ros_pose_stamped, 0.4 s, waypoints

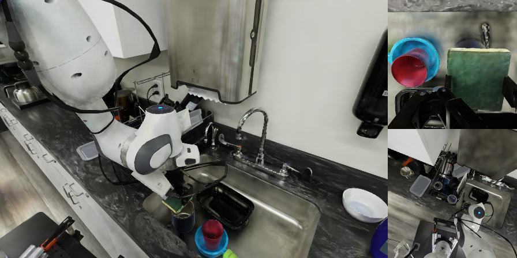R 436 -164 196, 6 -2 -100, 17 99 -1, 64. Camera 75 -471 742, 73 46 -51, 52 -85 -4
pose: {position: {x: 0.4360, y: -0.1636, z: 0.1964}, orientation: {x: 0.085, y: 0.996, z: -0.006, w: 0.031}}
gripper: {position: 0.0644}

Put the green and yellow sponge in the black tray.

pose: {position: {x: 0.5530, y: -0.2459, z: 0.1489}, orientation: {x: 0.087, y: 0.995, z: -0.008, w: 0.048}}
gripper: {position: 0.0245}
